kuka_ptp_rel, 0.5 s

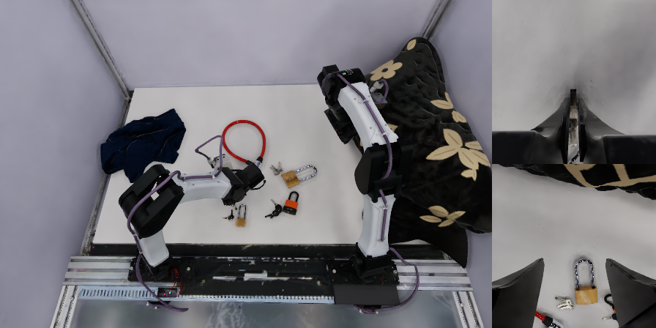R joints 13 120 119 -87 30 84, 409 -265 181, 15 -49 -86, -95 -32 1, 70. L joints -50 103 56 -35 -34 -74, 254 108 18, 50 27 -82, 46 -89 -1, 8. Camera -163 2 965, 50 5 -87, 2 -100 -4

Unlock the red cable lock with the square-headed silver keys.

R: PTP_REL {A1 1.14, A2 -0.30, A3 -1.24, A4 3.32, A5 -0.06, A6 -0.91}
R: GRIP(48.0)
L: PTP_REL {A1 -7.73, A2 -4.44, A3 0.73, A4 -6.98, A5 -18.77, A6 -9.58}
L: GRIP(0.0)
